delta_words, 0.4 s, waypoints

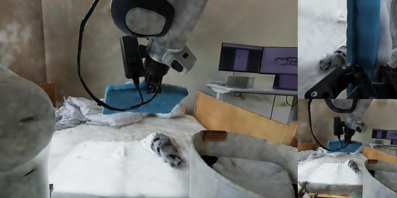R -5 62 513, -22 68 69, -20 -73 65, 23. Camera 562, 1 18 98, 100 -6 0

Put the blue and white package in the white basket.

R right 137 up 2 near 64 tipnear 1 cw 6 close 23
